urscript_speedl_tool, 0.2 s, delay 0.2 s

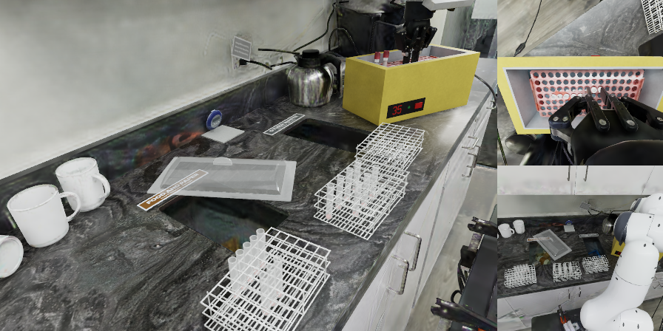R 465 257 1034, 0 100 0, -93 0 -35, 27. Camera 414, -3 49 87, 100 7 0

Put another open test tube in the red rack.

speedl(in_tool([0.033, 0.046, -0.174, 0.00, -0.02, -0.05]), a=5)
rq_move(178)
